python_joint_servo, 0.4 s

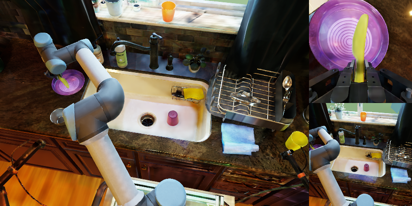R joints -137 -33 42 -107 -87 163, 546 699 80, 7 12 -99, -87 50 0, 16. Camera -204 27 1118, 54 9 -84, 17 -99 0
arm.servo_j([-2.398, -0.570, 0.738, -1.867, -1.527, 2.839])
arm.gripper.move(0.016)

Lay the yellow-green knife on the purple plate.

arm.servo_j([-2.397, -0.541, 0.786, -1.942, -1.527, 2.840])
arm.gripper.move(0.000)
